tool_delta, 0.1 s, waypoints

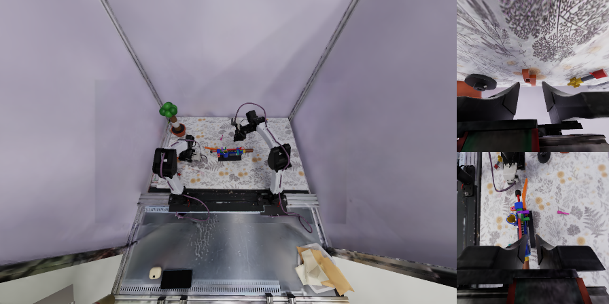R 45 782 562, -83 56 -1, 6 11 99, 24. L -366 942 498, -30 95 8, -12 4 -99, 52. Camera 972, 0 87 50, 100 0 0

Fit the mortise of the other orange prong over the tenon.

R501500500501500500499 L501498515500499500499
